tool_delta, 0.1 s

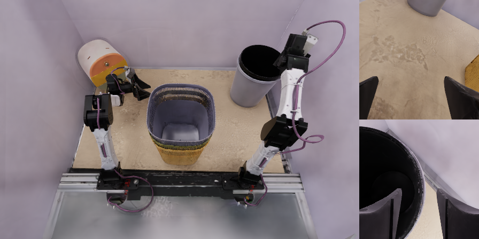R 504 623 623, 60 52 61, 71 0 -70, 48. L -163 828 644, 97 2 25, 24 -35 -90, 88. Camera 952, 1 88 48, 100 -1 0

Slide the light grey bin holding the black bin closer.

R498507502497499501501 L500496498502501500501
